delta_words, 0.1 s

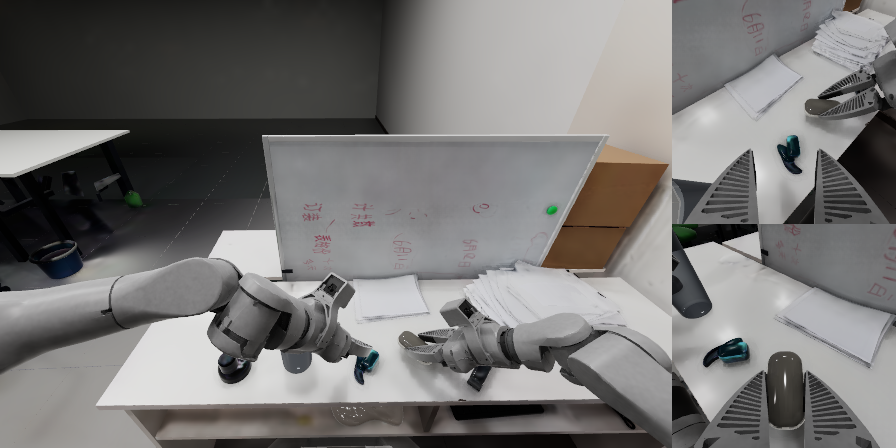R 204 621 415, -45 74 50, 73 -1 68, 49. L 34 531 372, 40 80 45, 75 0 -66, 80. Base. Camera 686, 0 53 85, 100 0 0

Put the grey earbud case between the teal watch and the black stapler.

R right 7 down 19 near 14 tipnear 1 close 41 L tipaway 0 open 2 B500500500
